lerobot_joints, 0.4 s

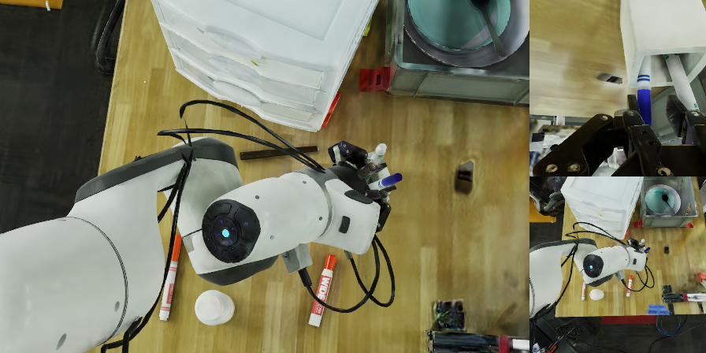R joints -9 48 -1 -103 16 197 -3, 777 -182 128, 67 -21 -71, 38 92 9, 28. Camera 513 -197 955, 17 17 -97, 71 -70 0
{"j1.pos": -8.5, "j2.pos": 47.7, "j3.pos": -1.4, "j4.pos": -103.2, "j5.pos": 16.3, "j6.pos": 197.3, "j7.pos": -2.9, "grip.pos": 33}

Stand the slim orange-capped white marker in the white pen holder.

{"j1.pos": -7.8, "j2.pos": 44.7, "j3.pos": -1.8, "j4.pos": -106.9, "j5.pos": 16.6, "j6.pos": 197.5, "j7.pos": -3.0, "grip.pos": 33}
